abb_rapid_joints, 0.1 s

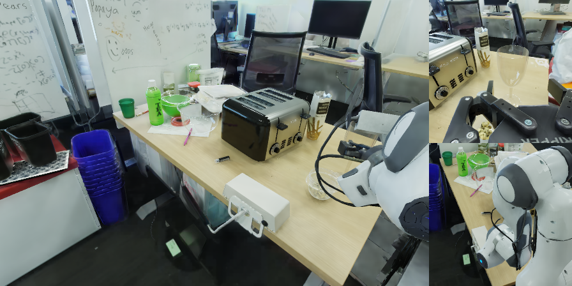R joints 10 10 12 -163 -95 106 -9, 368 -102 202, 45 -85 -27, -88 -47 0, 88. Camera 238 504 512, 66 -53 -54, -62 -79 1
MoveAbsJ [9.5,10.0,12.0,-163.1,-94.5,105.6,-8.9], vmax, fine, tool0;
g_MoveTo 87.6;

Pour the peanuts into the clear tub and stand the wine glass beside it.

MoveAbsJ [9.7,10.1,12.0,-163.0,-94.4,104.9,-8.9], vmax, fine, tool0;
g_MoveTo 87.8;
